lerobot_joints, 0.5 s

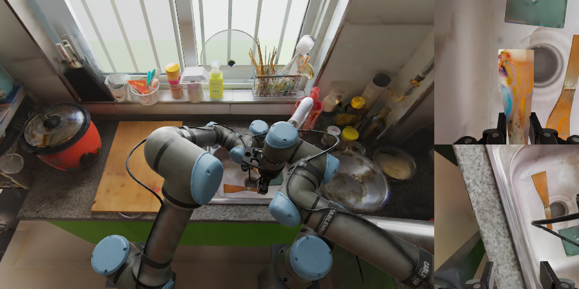R joints -35 -53 -132 -83 91 -20, 245 -182 367, 1 5 -100, 96 -26 0, 50. L joints -125 -132 -92 -50 95 50, 468 -153 103, -2 8 -100, -100 -8 1, 25. Camera -132 -39 1187, 56 2 -83, 2 -100 -2
{"right_j1.pos": -34.7, "right_j2.pos": -53.4, "right_j3.pos": -132.0, "right_j4.pos": -83.1, "right_j5.pos": 91.4, "right_j6.pos": -19.7, "right_grip.pos": 57, "left_j1.pos": -124.9, "left_j2.pos": -131.8, "left_j3.pos": -91.6, "left_j4.pos": -50.5, "left_j5.pos": 95.1, "left_j6.pos": 50.3, "left_grip.pos": 28}

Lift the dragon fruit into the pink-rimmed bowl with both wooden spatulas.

{"right_j1.pos": -34.7, "right_j2.pos": -53.4, "right_j3.pos": -132.0, "right_j4.pos": -83.1, "right_j5.pos": 91.4, "right_j6.pos": -19.7, "right_grip.pos": 56, "left_j1.pos": -126.9, "left_j2.pos": -135.5, "left_j3.pos": -90.2, "left_j4.pos": -48.8, "left_j5.pos": 96.3, "left_j6.pos": 49.0, "left_grip.pos": 1}
